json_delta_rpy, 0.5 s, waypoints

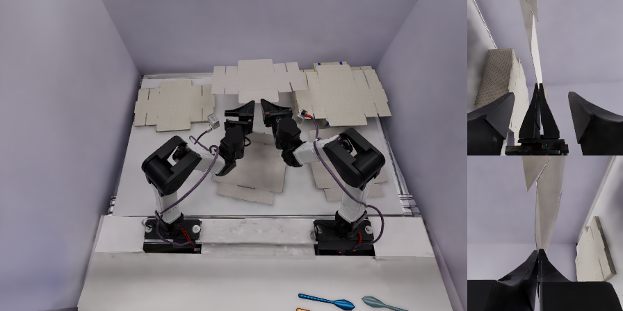R 433 -34 200, 99 12 2, 2 -1 -100, 2. L 395 21 204, 100 -9 3, -3 -1 100, 67. Camera -195 47 964, 46 4 -88, 1 -100 -4

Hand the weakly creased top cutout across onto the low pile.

{"right": {"position": {"x": 0.0, "y": 0.0, "z": 1.2}, "rotation": {"roll": 0.2, "pitch": -0.2, "yaw": 0.0}, "grip": 0.00}, "left": {"position": {"x": 40.2, "y": -2.5, "z": -5.1}, "rotation": {"roll": -0.6, "pitch": -0.2, "yaw": -1.4}, "grip": 0.76}}
